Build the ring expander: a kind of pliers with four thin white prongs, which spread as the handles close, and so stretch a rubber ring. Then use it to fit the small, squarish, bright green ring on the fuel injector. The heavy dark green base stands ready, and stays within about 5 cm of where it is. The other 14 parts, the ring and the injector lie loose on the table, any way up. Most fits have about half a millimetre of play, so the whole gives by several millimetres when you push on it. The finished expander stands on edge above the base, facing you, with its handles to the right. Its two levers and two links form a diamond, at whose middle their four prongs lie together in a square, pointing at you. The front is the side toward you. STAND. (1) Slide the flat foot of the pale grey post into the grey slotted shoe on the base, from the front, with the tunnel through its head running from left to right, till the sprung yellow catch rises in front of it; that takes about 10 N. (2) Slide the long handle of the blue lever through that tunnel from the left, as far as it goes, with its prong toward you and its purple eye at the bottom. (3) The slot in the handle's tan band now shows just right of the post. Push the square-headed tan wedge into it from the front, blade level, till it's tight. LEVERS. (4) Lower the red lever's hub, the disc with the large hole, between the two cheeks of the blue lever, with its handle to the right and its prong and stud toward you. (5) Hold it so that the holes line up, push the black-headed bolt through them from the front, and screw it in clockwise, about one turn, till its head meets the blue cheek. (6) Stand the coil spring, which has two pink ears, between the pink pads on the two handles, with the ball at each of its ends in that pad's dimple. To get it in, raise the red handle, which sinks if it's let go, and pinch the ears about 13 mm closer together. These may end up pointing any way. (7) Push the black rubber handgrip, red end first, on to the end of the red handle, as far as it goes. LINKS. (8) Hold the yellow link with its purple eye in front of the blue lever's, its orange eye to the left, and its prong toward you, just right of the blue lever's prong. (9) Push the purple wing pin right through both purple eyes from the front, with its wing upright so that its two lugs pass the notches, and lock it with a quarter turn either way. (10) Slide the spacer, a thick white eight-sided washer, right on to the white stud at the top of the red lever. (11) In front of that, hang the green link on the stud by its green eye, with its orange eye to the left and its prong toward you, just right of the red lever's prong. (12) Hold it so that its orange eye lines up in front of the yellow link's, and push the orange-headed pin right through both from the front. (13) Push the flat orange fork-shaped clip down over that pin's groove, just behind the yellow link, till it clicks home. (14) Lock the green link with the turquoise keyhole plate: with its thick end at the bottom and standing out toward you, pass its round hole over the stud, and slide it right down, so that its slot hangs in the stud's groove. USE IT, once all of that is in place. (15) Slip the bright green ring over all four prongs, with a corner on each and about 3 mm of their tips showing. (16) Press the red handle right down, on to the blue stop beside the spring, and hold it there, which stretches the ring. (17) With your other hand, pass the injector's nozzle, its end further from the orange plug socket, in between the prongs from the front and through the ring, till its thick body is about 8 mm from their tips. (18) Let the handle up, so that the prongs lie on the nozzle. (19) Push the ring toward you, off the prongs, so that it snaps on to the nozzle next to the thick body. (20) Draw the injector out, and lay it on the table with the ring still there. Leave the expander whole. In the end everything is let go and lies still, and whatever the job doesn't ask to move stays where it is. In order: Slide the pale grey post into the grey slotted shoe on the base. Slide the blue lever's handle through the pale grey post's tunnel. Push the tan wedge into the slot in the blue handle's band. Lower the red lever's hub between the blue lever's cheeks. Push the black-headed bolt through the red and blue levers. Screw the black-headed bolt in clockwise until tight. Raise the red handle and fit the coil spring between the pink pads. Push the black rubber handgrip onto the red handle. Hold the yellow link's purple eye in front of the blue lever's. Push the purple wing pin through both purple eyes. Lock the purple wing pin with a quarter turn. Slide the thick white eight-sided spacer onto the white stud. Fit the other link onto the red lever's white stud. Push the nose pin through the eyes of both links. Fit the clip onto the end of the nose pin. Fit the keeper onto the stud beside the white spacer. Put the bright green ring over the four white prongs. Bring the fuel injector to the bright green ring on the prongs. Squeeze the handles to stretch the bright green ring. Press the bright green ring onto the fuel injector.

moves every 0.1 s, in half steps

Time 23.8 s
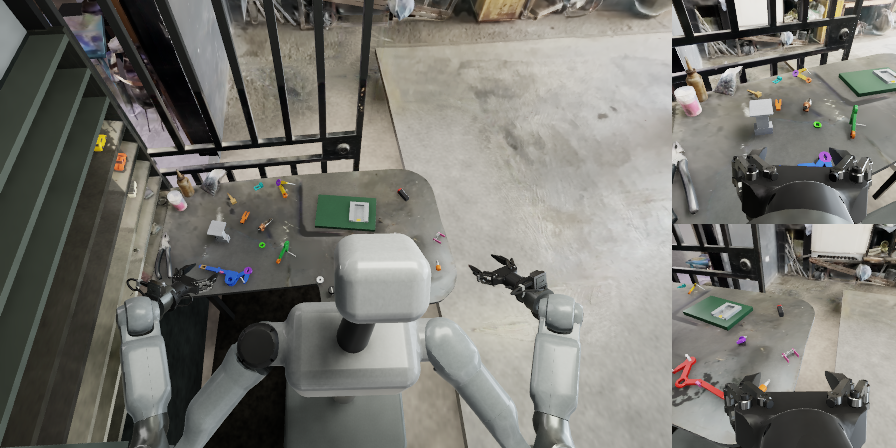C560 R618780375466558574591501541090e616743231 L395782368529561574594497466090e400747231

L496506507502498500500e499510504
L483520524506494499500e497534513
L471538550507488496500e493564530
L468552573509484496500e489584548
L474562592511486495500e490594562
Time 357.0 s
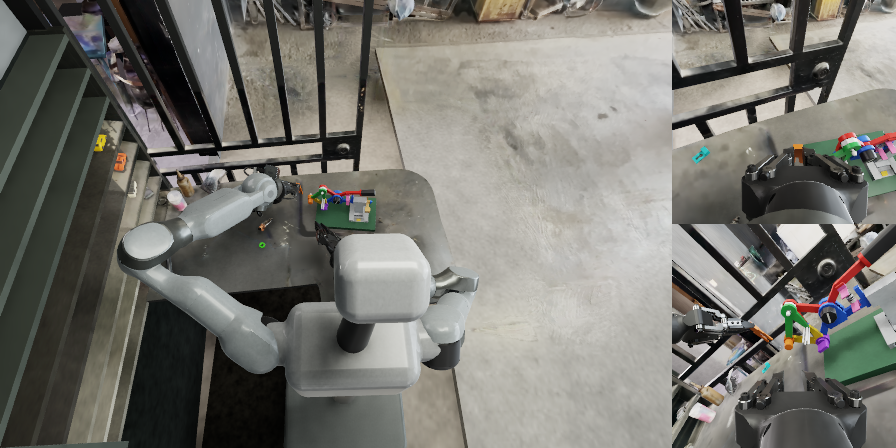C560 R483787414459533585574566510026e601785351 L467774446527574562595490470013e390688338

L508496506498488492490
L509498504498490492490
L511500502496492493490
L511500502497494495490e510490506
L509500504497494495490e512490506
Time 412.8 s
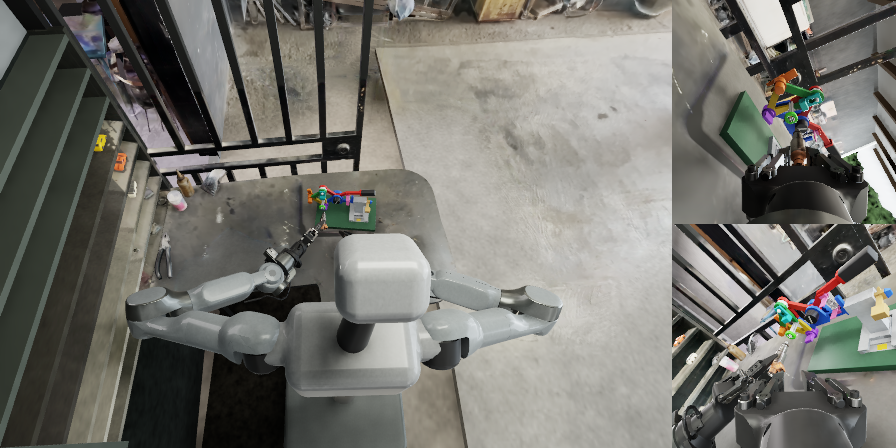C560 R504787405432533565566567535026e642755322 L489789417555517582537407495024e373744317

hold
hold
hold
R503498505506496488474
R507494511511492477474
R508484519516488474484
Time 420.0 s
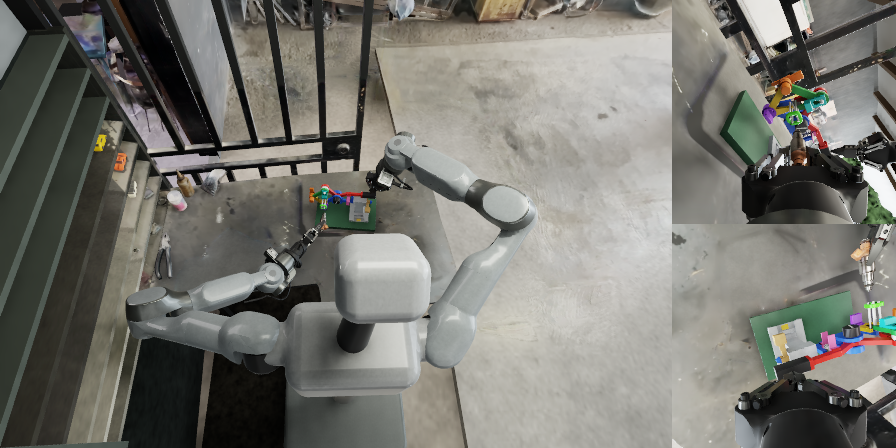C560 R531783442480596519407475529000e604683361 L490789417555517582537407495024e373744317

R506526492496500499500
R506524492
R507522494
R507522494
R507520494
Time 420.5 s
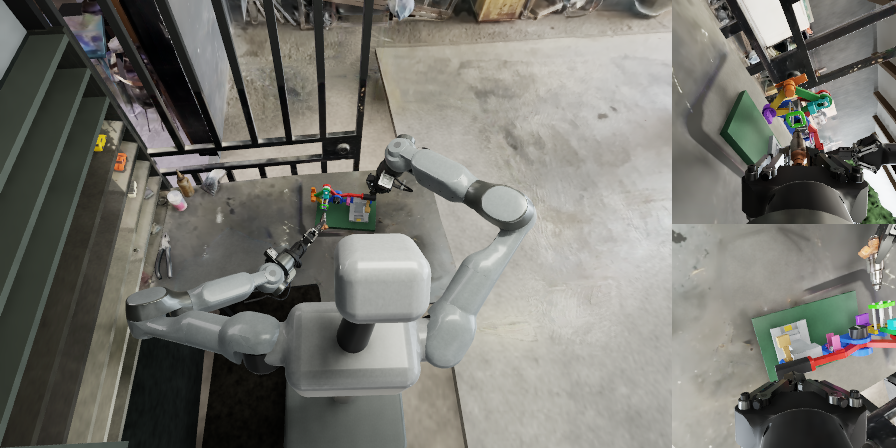C560 R532786442480596518407476529000e604684362 L490789417555517582537407495024e373744317

R506520492
R506520492
R506520492
R506518490
R504516491
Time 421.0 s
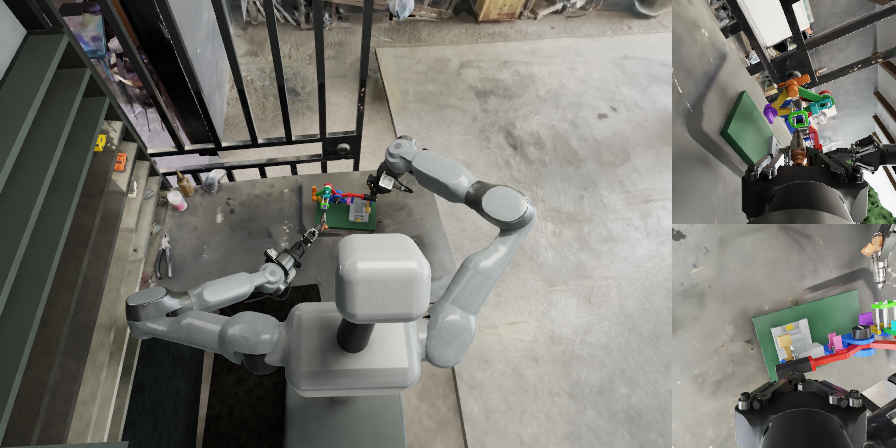C560 R532787442480596518407475529000e605685362 L490789417555517582537407495024e373744317

R504516491
R504516491
R504516491
R504516491
R504516491
R504516491
R504516491 L500496502498500500490
R504516491 L499492504496500501490
R504516491 L499486506496498499490
R504516491 L499488504
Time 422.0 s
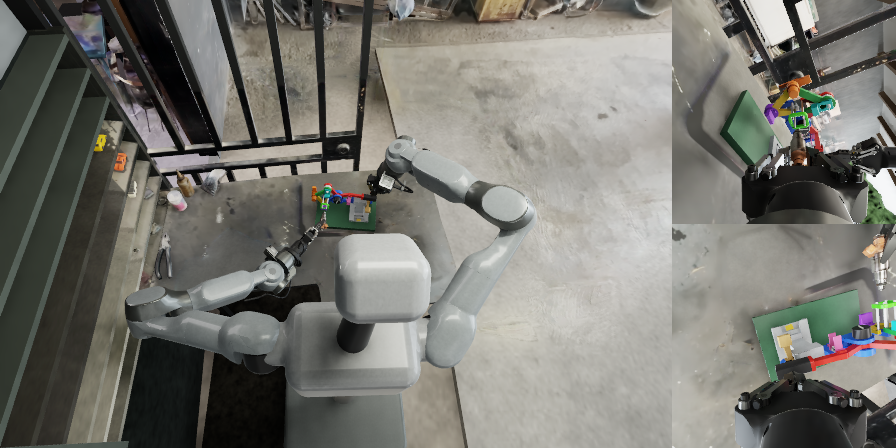C560 R532787442480596518407475529000e605685362 L490789417554520582537407498024e373744317

R504516491 L501492504
R504516491 L500496508
R504516491 L500496510
R504516491 L499498513
R504516491 L499498513
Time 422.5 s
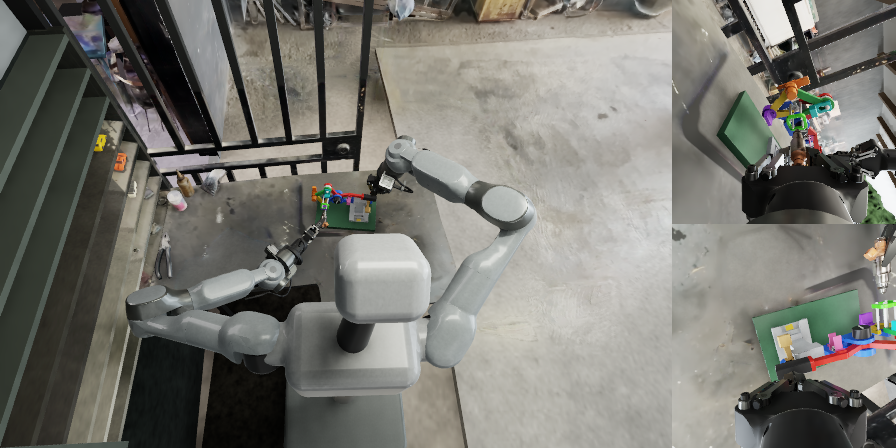C560 R532787442480596518407475529000e605685362 L490788419554519582537407498024e373744318

R504516491 L499498513
R504516491 L499498513
R504516491 L499498513
R504516491 L499498513
R504516491 L499498513
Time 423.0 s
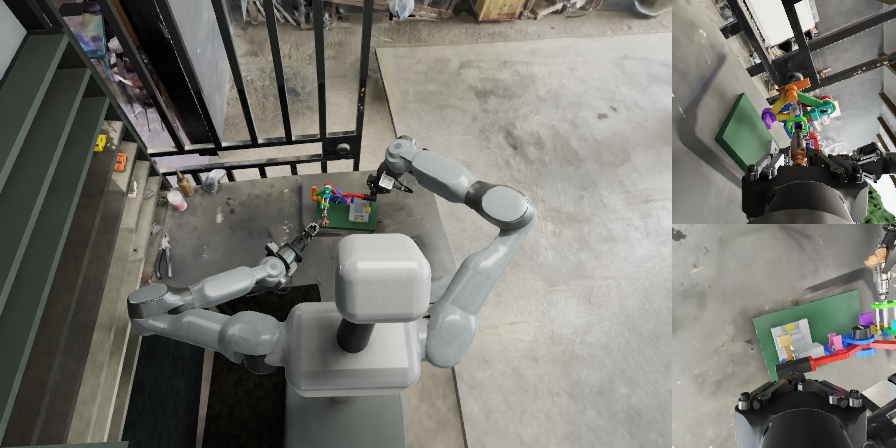C560 R532787442480596518407475529000e605685362 L490788421554519582537407498024e374745320

R504516491 L499498513
R504516491 L499498513
R504516491 L499498513
R504516491 L499498513
R504516491 L499498513
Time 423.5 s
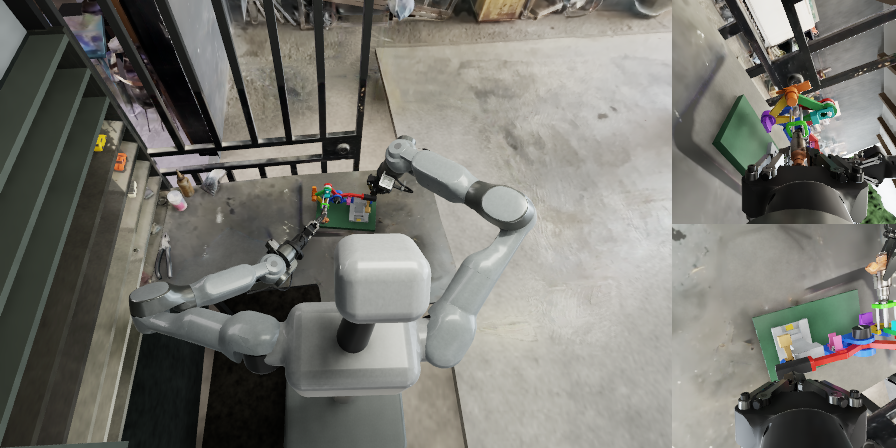C560 R532787442480596518407475529000e605685362 L490788423554519582537407498024e374745321

R504516491 L498498511
R504516491 L498498511
R504516491 L499498513
R504516491 L499498513
R504516491 L499498513
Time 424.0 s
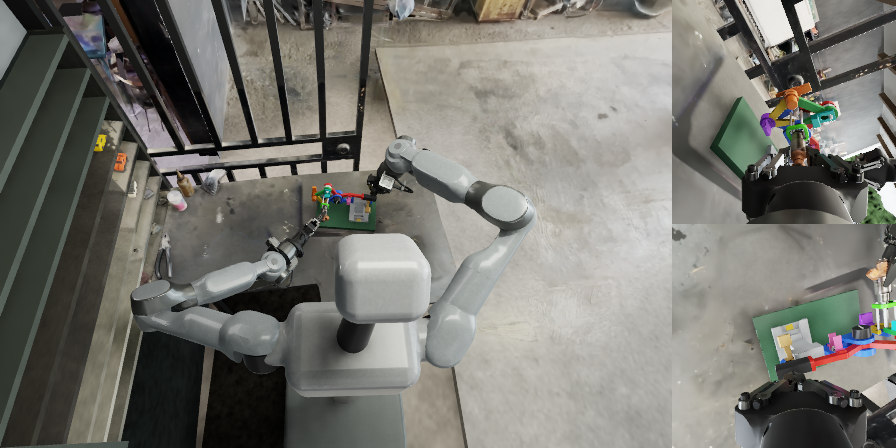C560 R532787442480596518407475529000e605685362 L491788425554519582537407498024e375746322

R504516491 L498498511
R504516491 L499498506
R504516491 L499498502
R504516491
R504516491 L499498502
R504516491 L499498502
R504516491
R504516491
R504516491
R502510491 L498500500
R503504493 L496502501
R503496495 L496504501
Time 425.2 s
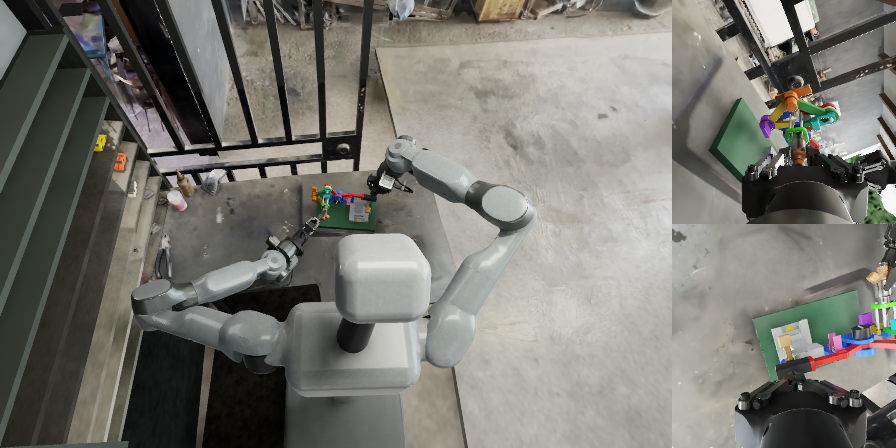C560 R532787442480596518407475529000e605685362 L490788427554519582537407498024e375746323

R501488498 L496504501
R502492500 L498504499
R502490500 L498504499
R502488500502500500500 L497504497
R500488502 L497504497
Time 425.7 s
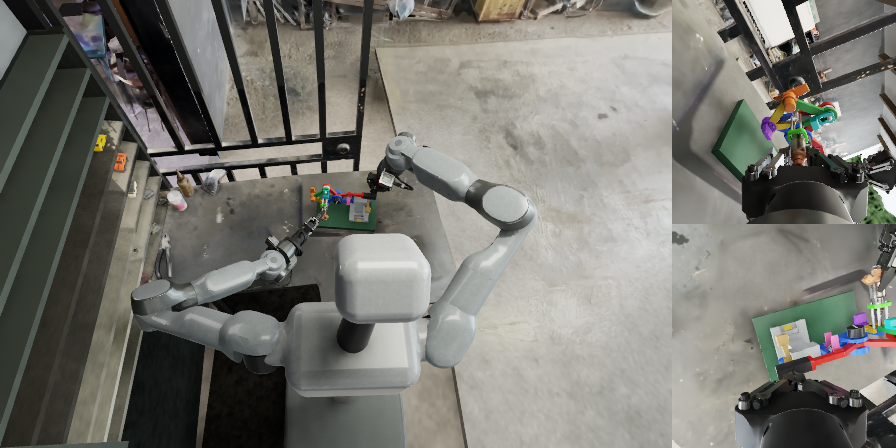C560 R532784442480596518407476529000e604684361 L490789427554520582537407498024e375746322

R502490500500500500538
R504490499500500500538
R502488501500500500530
R502488500500502500511 L498502499
R504490501
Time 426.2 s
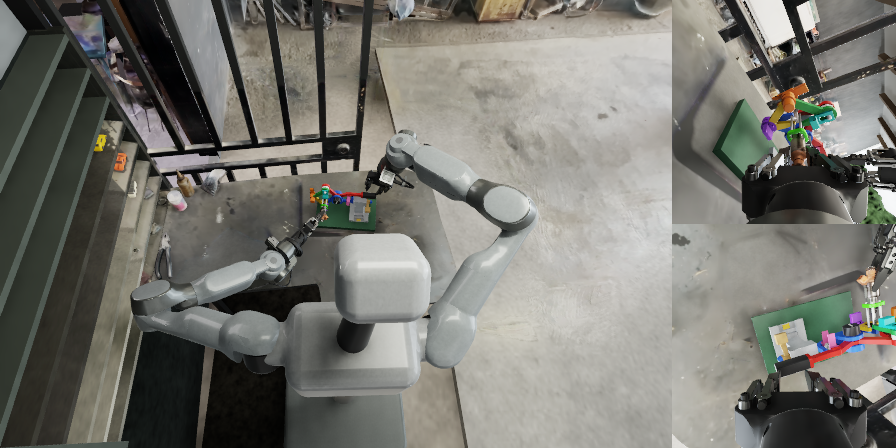C560 R532781442480596518407475528036e604683360 L489789426554520582537407498024e375746322

R502492500e508508500
R500492500e508508500
R500492500
R502492501
R500490502
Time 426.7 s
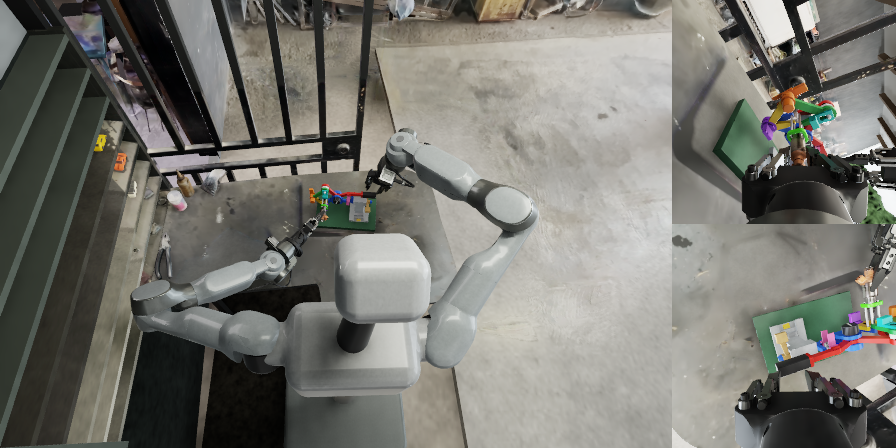C560 R532779442481596518407476529036e605683360 L489789426554519582537407498024e375746322

R500488502
R500488500
R500488500
R500488500
R500488500
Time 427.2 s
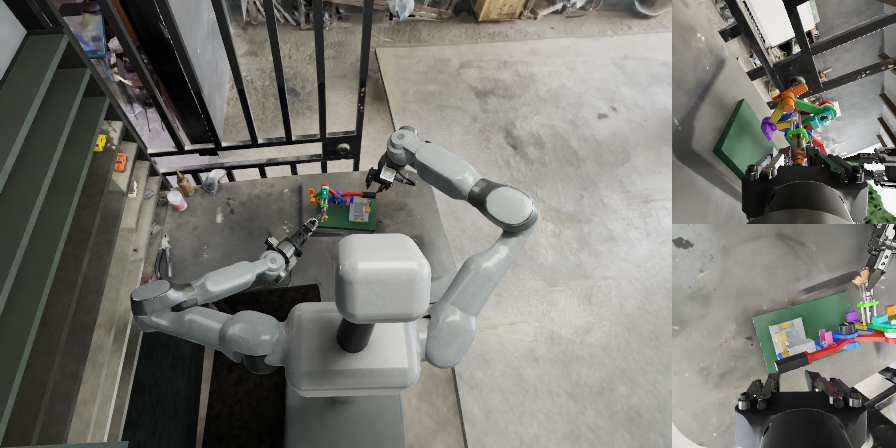C560 R532777442480596518407476529036e605683360 L489789426554519582537407498024e375746322

R498490500
R499494502e506508501
Re506508501
hold
hold
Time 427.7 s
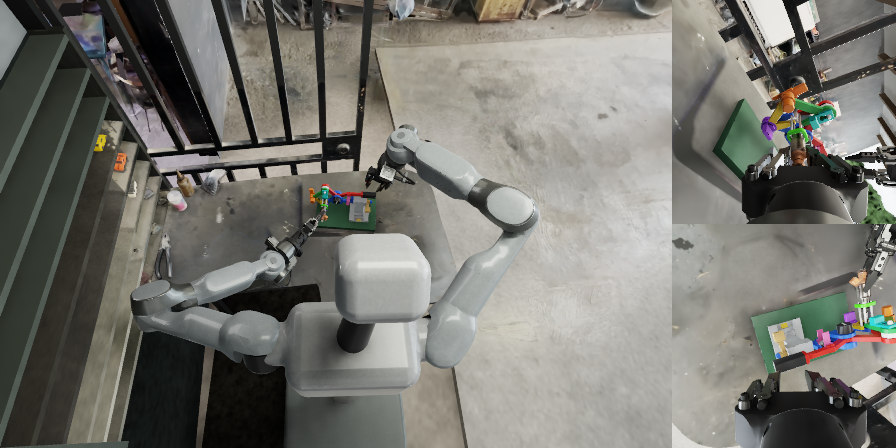C560 R532776442480596518407476529036e606683360 L489789426554519582537407498024e375746322

hold
R502480500
R502458500
R499456502
R497466503
R498484500
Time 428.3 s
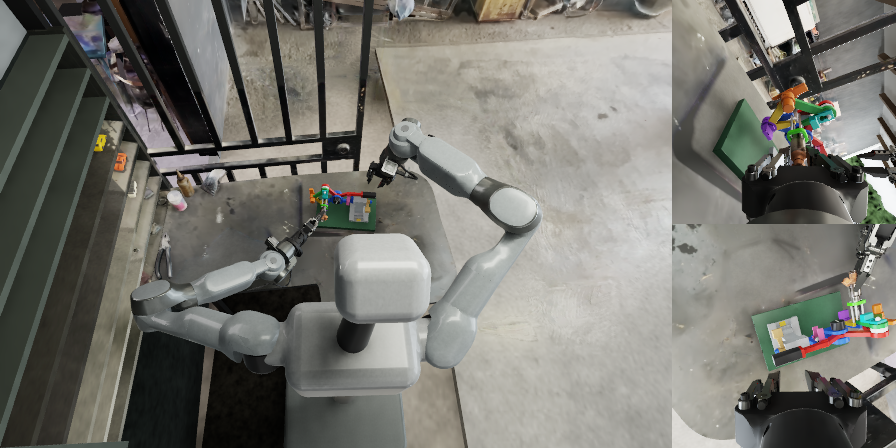C560 R533769442480596518408475530036e605681359 L489789426554519582537407498024e375746322

R498494500
hold
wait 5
R454502494499492496500e472500519
R354514475496478491500e409506558
R267532444493466489500e355518583
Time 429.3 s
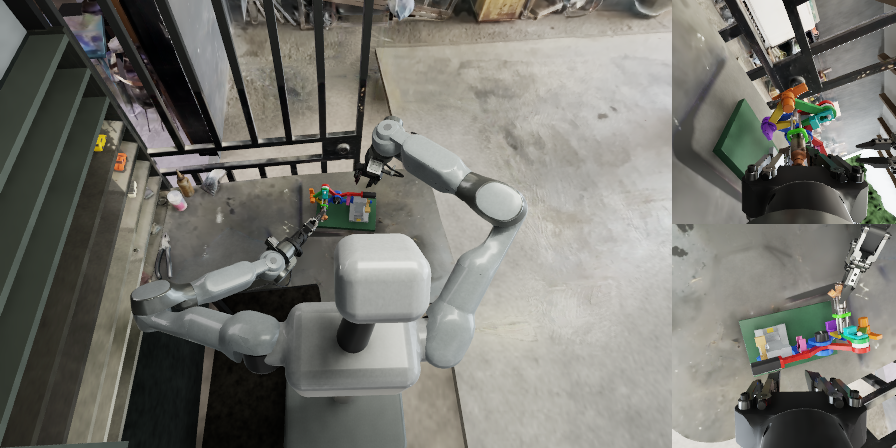C560 R516770439483597515404480521036e597682364 L489789426554519582537407498024e375746322

R289538432492468494500e368524570
R391524456495482497500e432516532
R476508493
R501500506
R503500503
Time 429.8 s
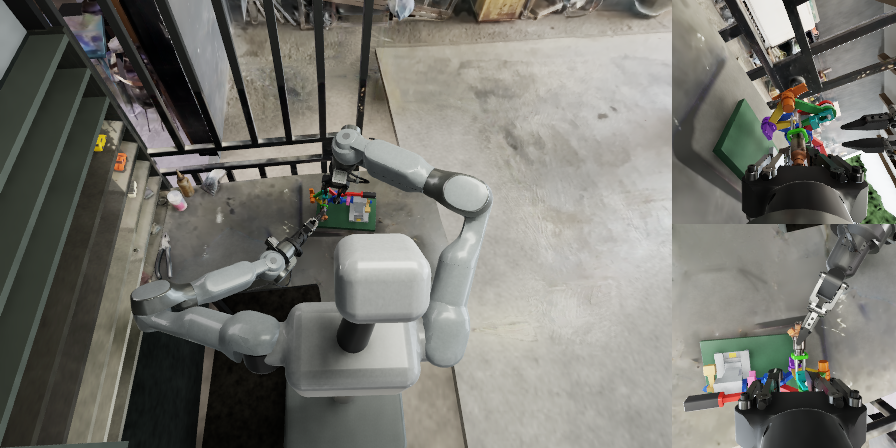C560 R495774432483598511402482511036e581685372 L489789426554519582537407498024e375746322

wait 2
R490514500498498500500e489508507
R467540500498494499500e467518518
R460548495497492497500e459520520
R475532491497494497500e474512512
R493510497
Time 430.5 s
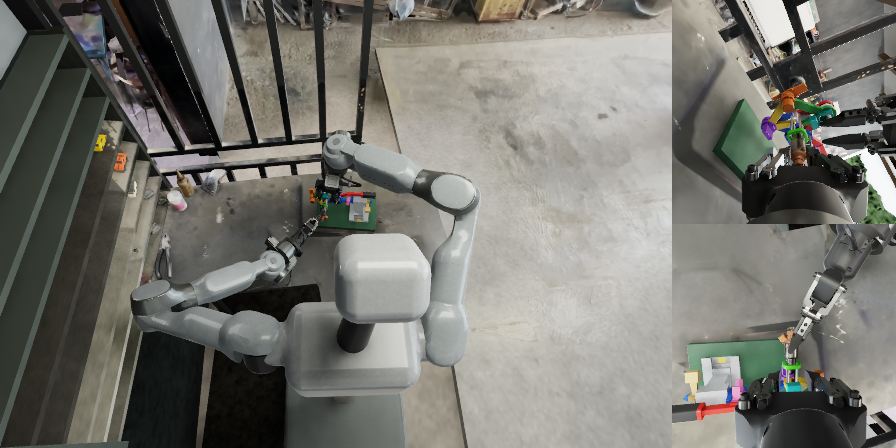C560 R490780431484598508402484507036e576687375 L489789426554519582537407498024e375746322

hold
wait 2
R498510500 L500502500
R498518500 L502502500
R500518500
R498516499
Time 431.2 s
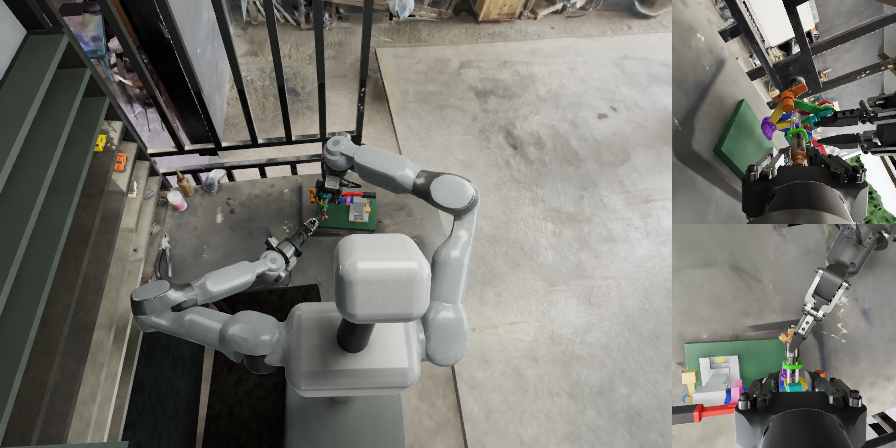C560 R490783432484598509402484507036e576689375 L489789426554519582537407498024e375746322

R496516499
R498518499e506520509
R498516499e508522508
R495514495
R498510499
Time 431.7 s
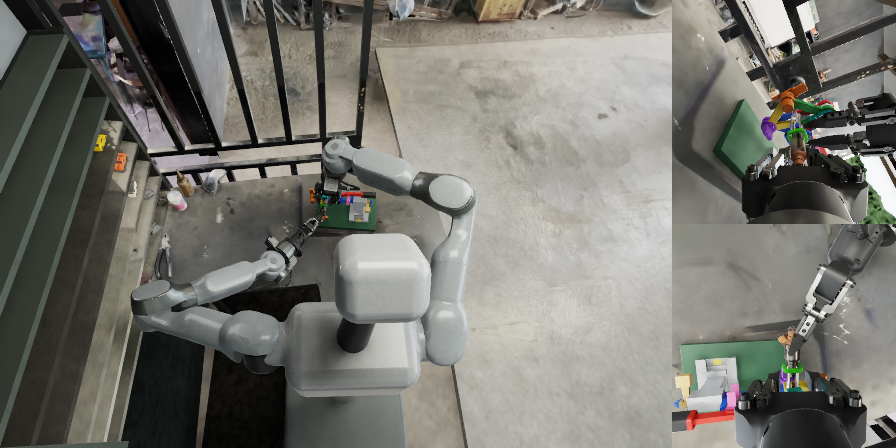C560 R489786432485598509402484507036e576692377 L489789426554519582537407498024e375746322

R500510498
R498510499
R498512499
R500512498
R500512498
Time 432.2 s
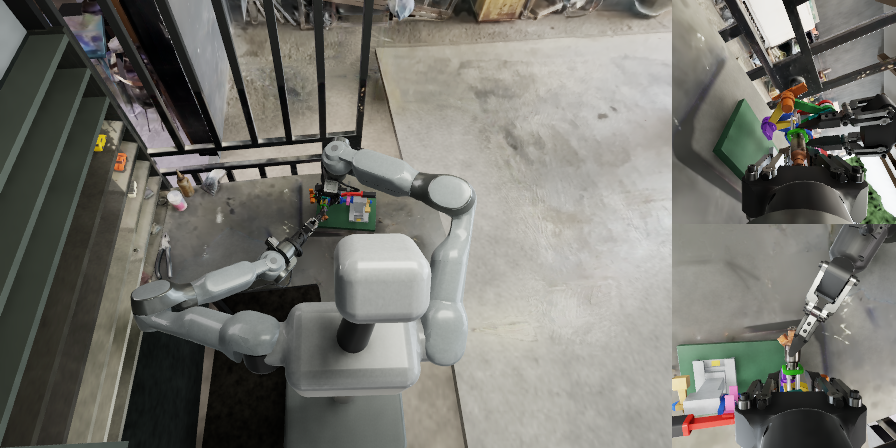C560 R489788432484598509402484507036e576693377 L490789426554519582537407498024e375746322

R498510499e505516505
R498508499e506516507
R495508497
R500508502
R500510502
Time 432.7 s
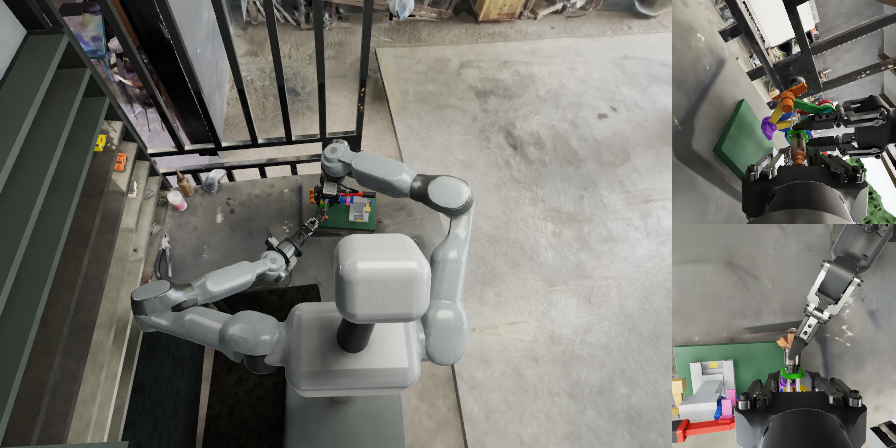C560 R488790432485598509402484507036e576695378 L490789426554519582537407498024e375746322

R499510502
R500506500
hold
hold
R500500500500500502488
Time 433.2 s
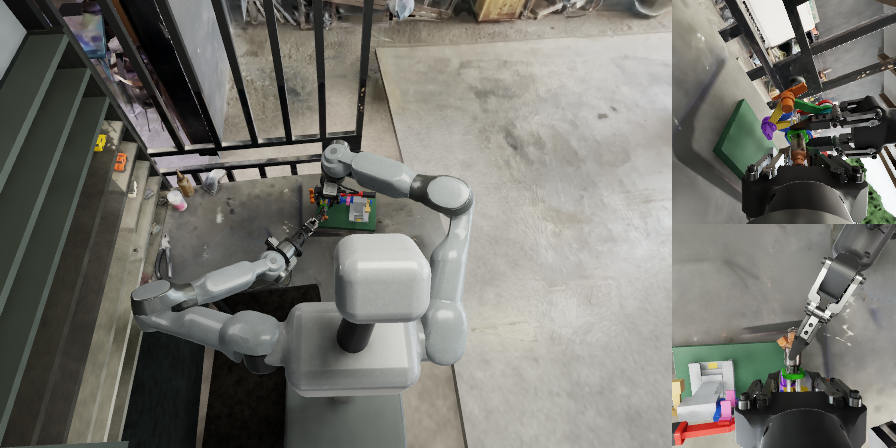C560 R488791432484598509402483507035e576696379 L490789426554519582537407498024e375746322

R500500500500500502488
R502500500500500500492
R500500500500500500495
R500500500500500500495
R500500500500500500495
R500500500500500500505
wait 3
R499500496
R498502492
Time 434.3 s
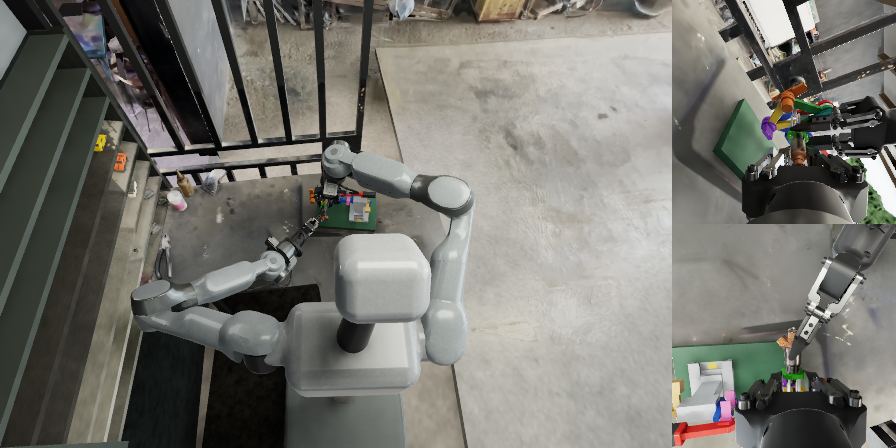C560 R488791432484598509402483508030e577696378 L490789426554519582537407498024e375746322

R495502489
R495502487498498500500
R496502484
R495502481
R495502479
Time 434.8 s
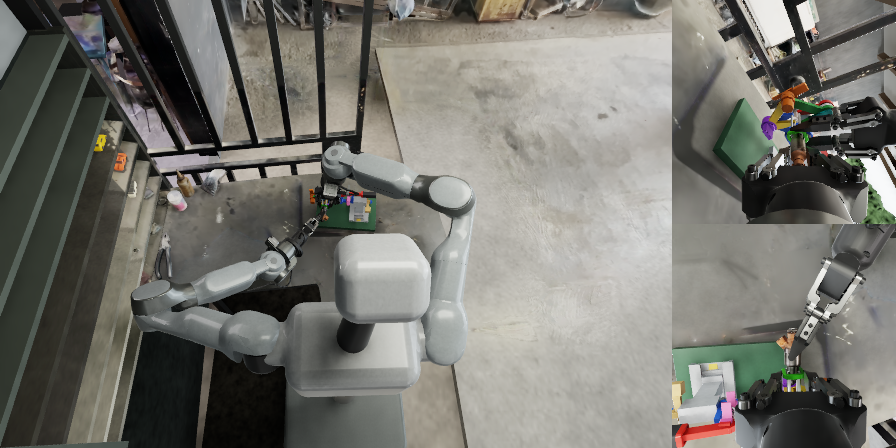C560 R488791432484598510402483508030e577696378 L490789426554519582537407498024e375746322

R495502481
R494500485
R495500487
R495502487
R495502487
R495502487
R495500487
R495500487
R494502485
R494502483
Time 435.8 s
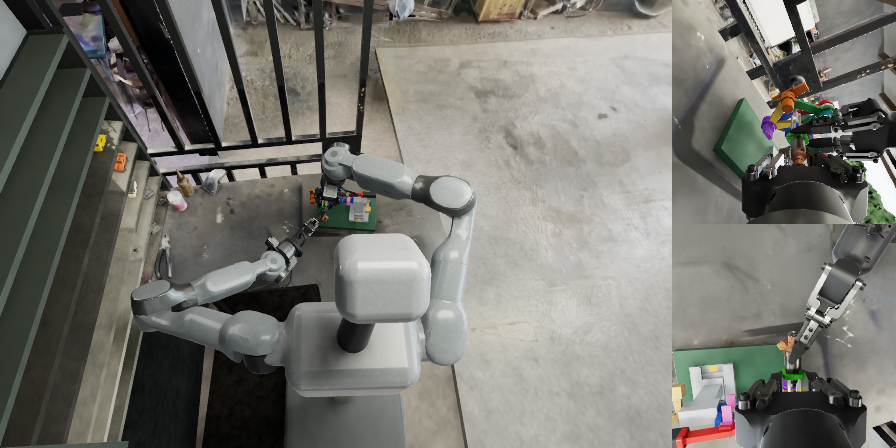C560 R488792431484598510402483508030e577696378 L490789426554519582537407498024e375746322

R494500483
R494500485
R497500497
R497498497
R497498497
R497500497
R497500497
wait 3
R500500500
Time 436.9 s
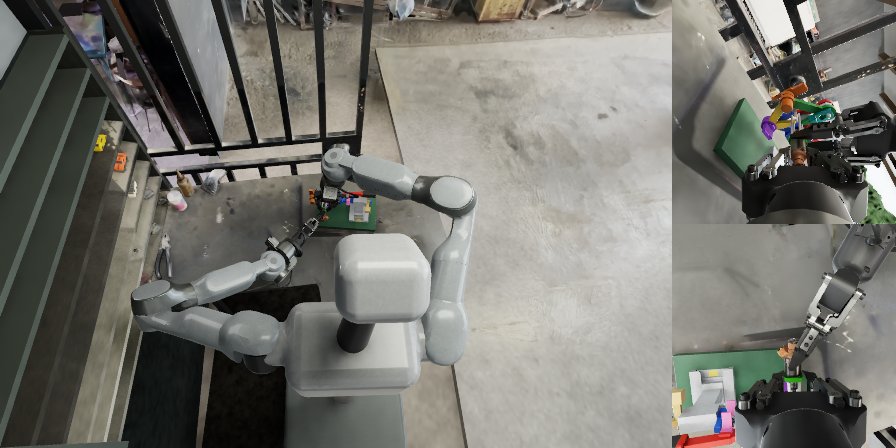C560 R488792429484598508402483507027e578695378 L490789426554519582537407498024e375746322

R500500500500500500514
R500500500500500500509
R503500503500500500505
R505500505
R503500505
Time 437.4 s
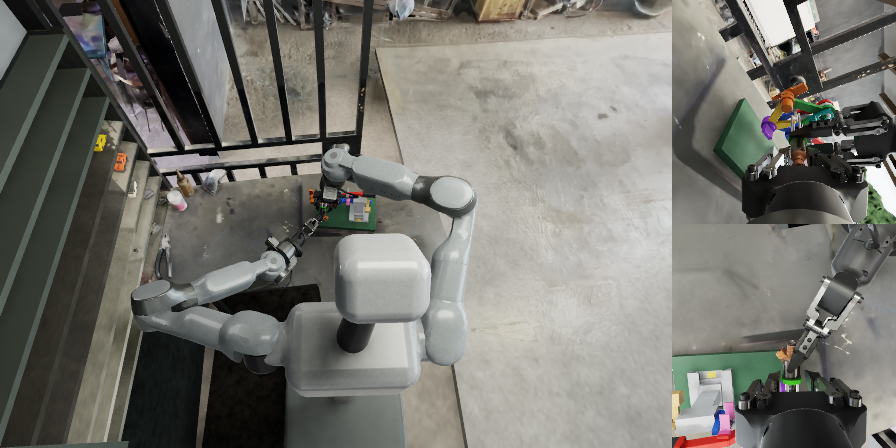C560 R487792428483598508402483506036e578695378 L490789426554519582537407498024e375746322

R503500503
R506480501
R508462498
R508442498
R509436496
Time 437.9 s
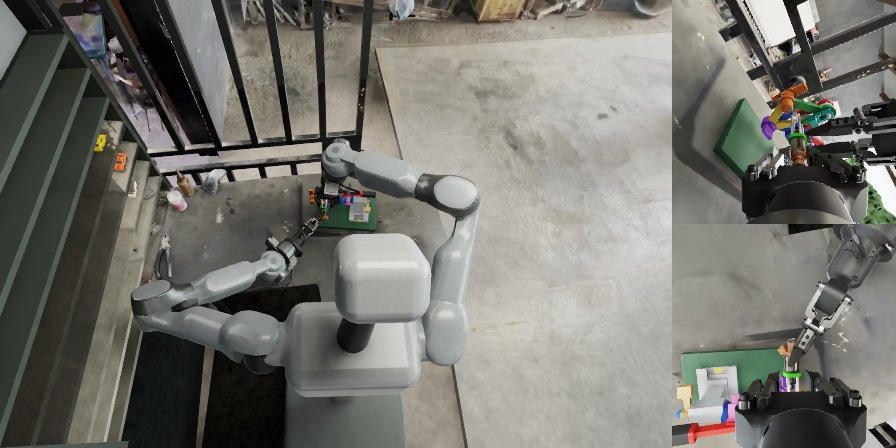C560 R489784427484598508402483507036e579692376 L490789426554519582537407498024e375746322

R508444498
R506458499
R504478499
R502490501e496486493
Re495488495
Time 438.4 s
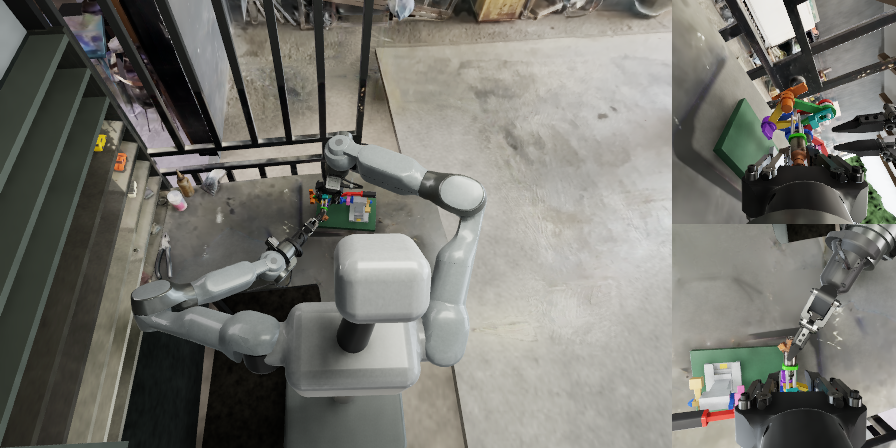C560 R490777427483598508402483507036e580688374 L490789426554519582537407498024e375746322

hold
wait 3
L501500494
L499500488
L499500488
L499500486
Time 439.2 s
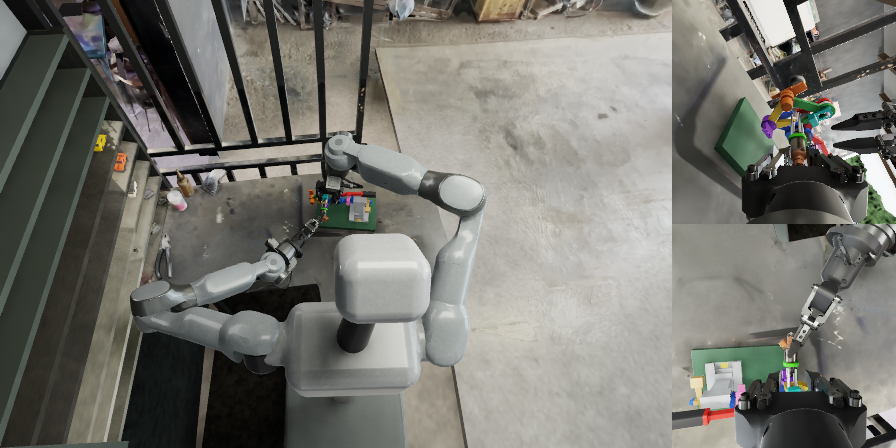C560 R490777427484598508402483507036e580688374 L489789425554519582537407498024e374746321

L499500486
L500500484
L501500485
L502500489
L502500489
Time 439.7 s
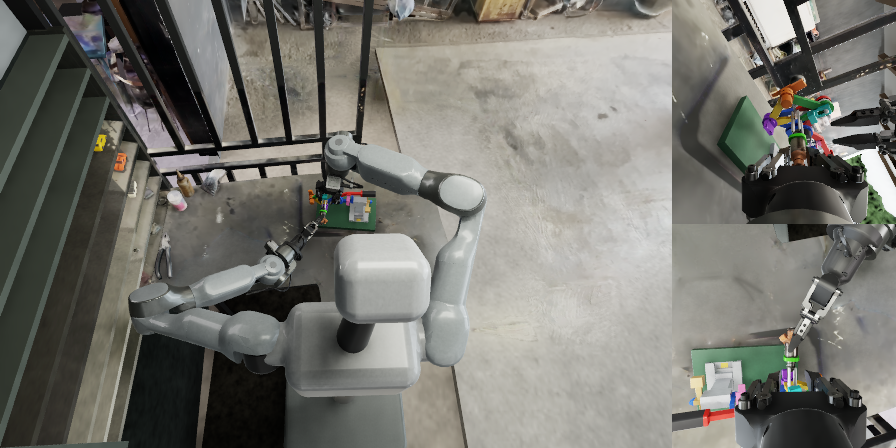C560 R490777427484598508402483507036e580687374 L489789423554520582537407498024e374745320

L501500487
L501498485
L503498485
L507498484
L507500486
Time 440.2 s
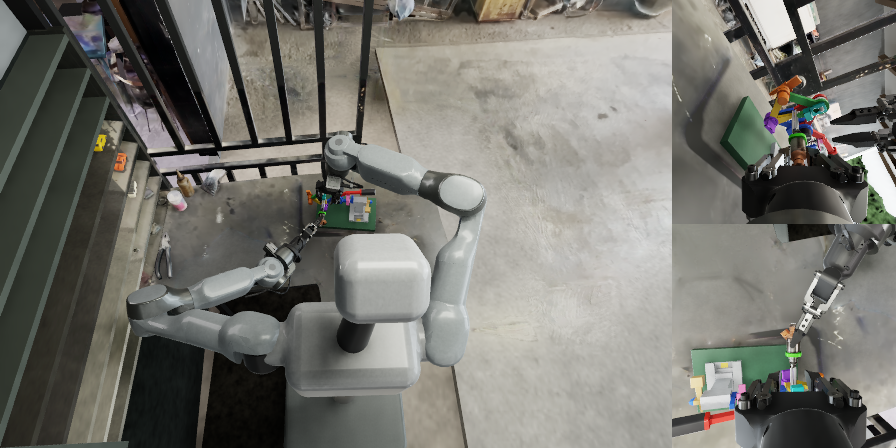C560 R490777427484598508402483507036e580687374 L488789421553519582537407498024e373744318

L507500486
L505500485
L505500485
L507500484
L507502486
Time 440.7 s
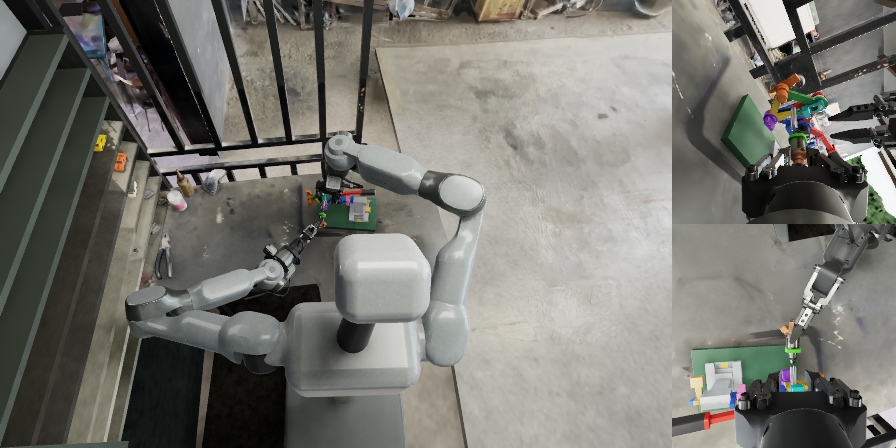C560 R490777427484598508402483507036e580687374 L488789419553519582537407498024e373744318

L506502490
L504500493
L505500495
L505500495
L507500494
L505500495
L503500495
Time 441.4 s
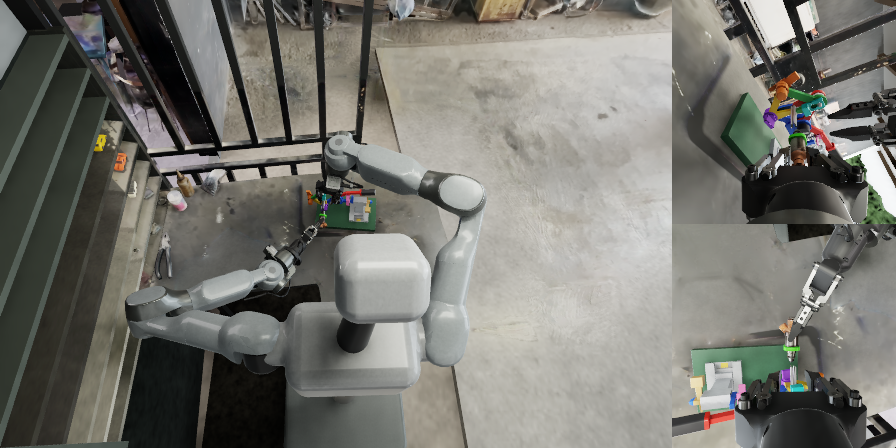C560 R490777427484598508402483507036e580687374 L489789418554519582537407498024e373744317

hold
hold
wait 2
L499508496503504512490
L500514492504508524490
L498516492505510532490
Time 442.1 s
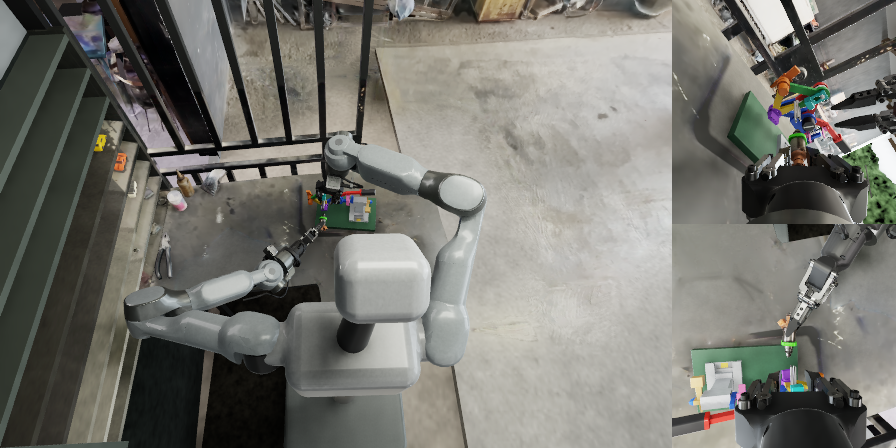C560 R490777427484598508402483507036e580687374 L489792417555525580548412494024e372743317

L500514492510512533490
L498518490510512533490
L498518490508512535490
L498516490508514535490
L498514490508516533490
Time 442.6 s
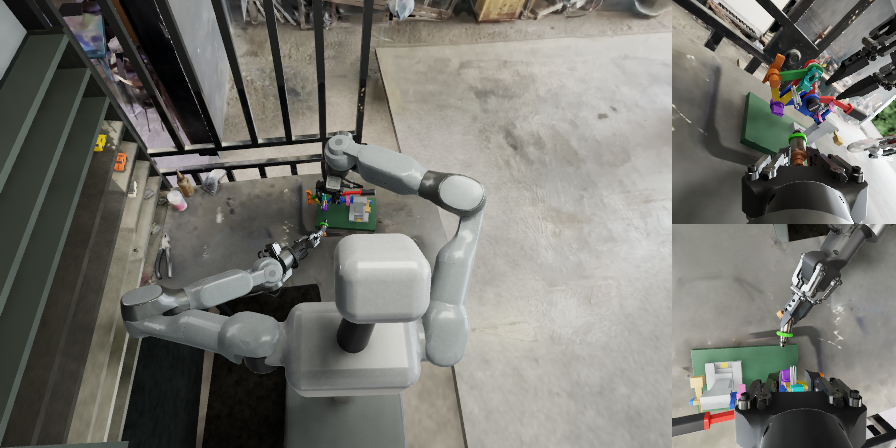C560 R490777427484598508402483507036e580687374 L489797413556536575571433480024e372740317

L496518491508514533490
L498516492510516533490
L500516490509518531490
L498516492509518531490
L500516492509518531490
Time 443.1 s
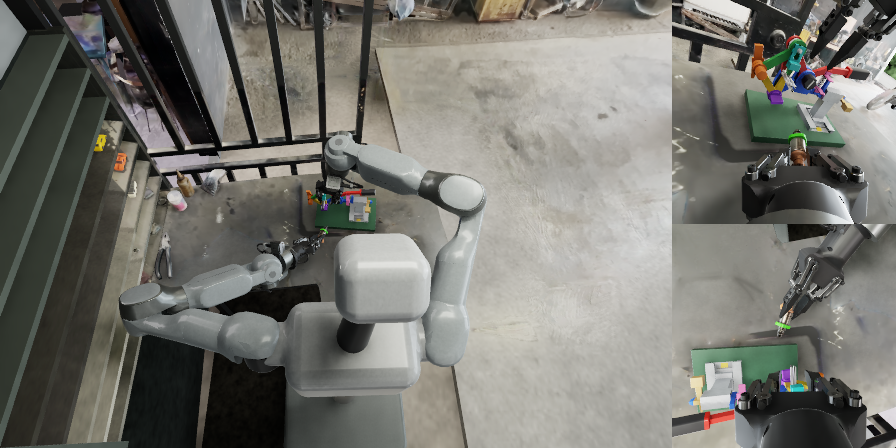C560 R490777427484598508402483507036e580687374 L488803410555547569583459463024e372738318

L500514492509518529490
L501506496504512518490
L500506498506510515490
L501510496507514519490
L501510494504514518490
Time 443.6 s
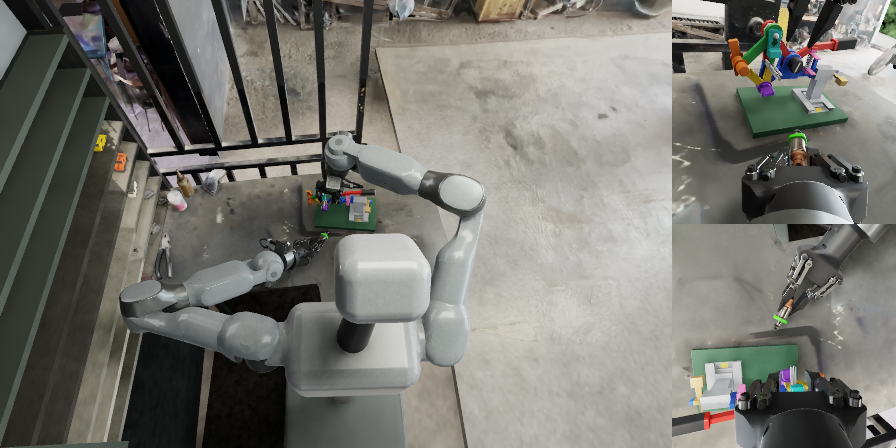C560 R490777427484598508402483507036e580687374 L488807407554554564583477450024e372737320

L500506498506512517490
L498508499506512517490
L500508498506512515490
L500506500505510511490
L500506500503508512490
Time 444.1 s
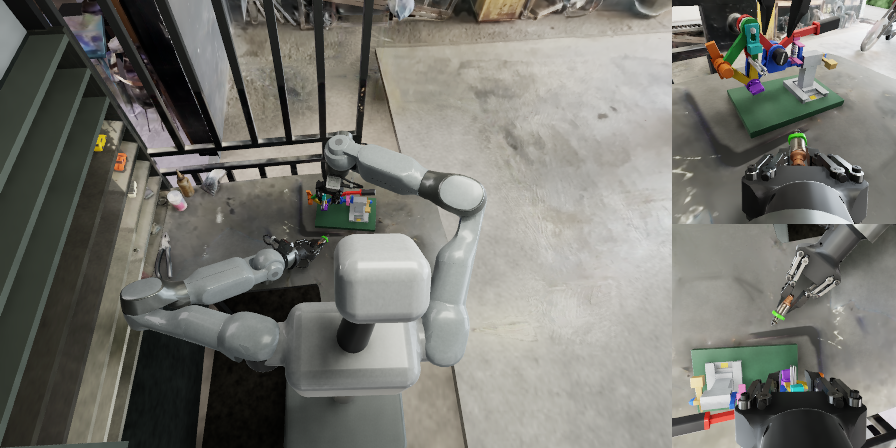C560 R490777427484598508402483507036e580687374 L488810405553559560579490440024e373737321

L498506500503508512490
L500504502504510509490
L500506500504510509490
L498506500505508511490
L499502502504506507490
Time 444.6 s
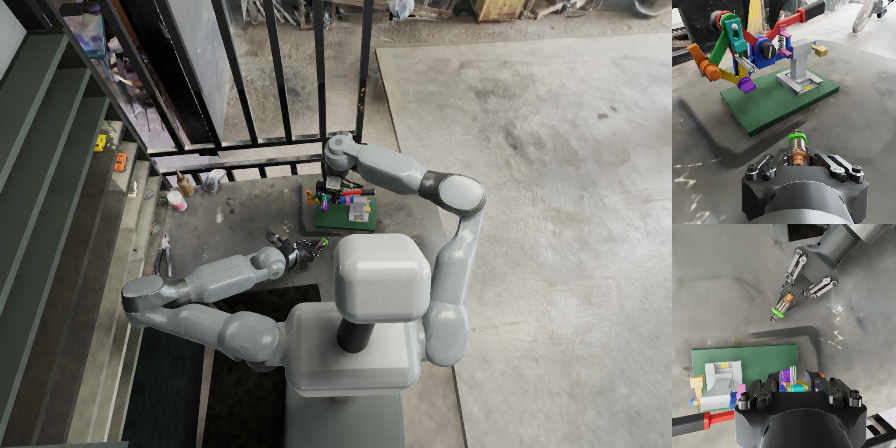C560 R490777427484598508402483507036e580687374 L488812404552563558575499433024e373736323

L500502502501506506490
L500504500502508510490
L499504502505510511490
L500504500504510509490
L499504502504506507490
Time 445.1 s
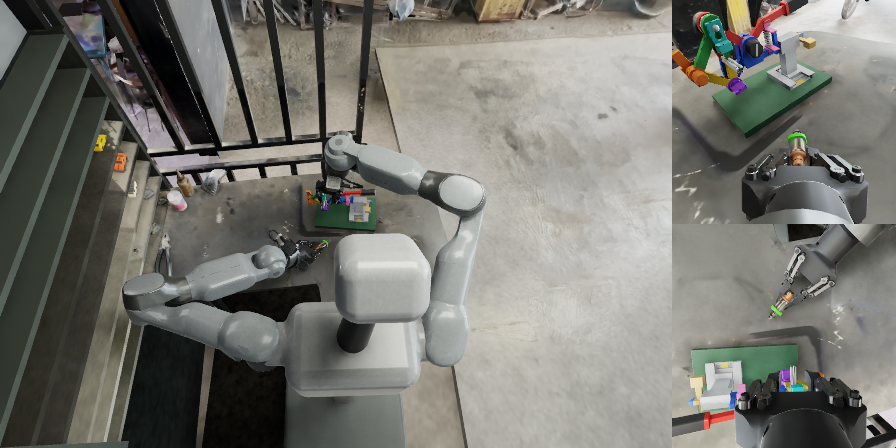C560 R490777427484598508402483507036e580687374 L488813403552566555569506428024e374736324

L499502502503504505490
L499502502501504504490
L501500504e502488510
L499498506e502490508
L499496506
